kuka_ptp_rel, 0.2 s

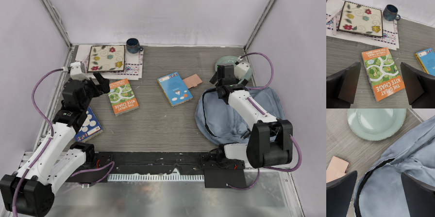R joints 8 72 45 -14 34 34, 343 -337 138, 69 -47 -55, -62 -78 -11, 88. L joints -10 42 28 0 -8 -19, 303 260 204, 97 -4 -24, 3 -96 29, 76. Camera -184 -14 863, 47 -2 -88, 0 -100 2

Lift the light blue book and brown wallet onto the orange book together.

R: PTP_REL {A1 2.80, A2 8.78, A3 11.88, A4 -11.32, A5 0.52, A6 8.46}
L: PTP_REL {A1 -4.36, A2 5.46, A3 1.58, A4 -0.26, A5 -0.69, A6 -2.15}
L: GRIP(58.1)
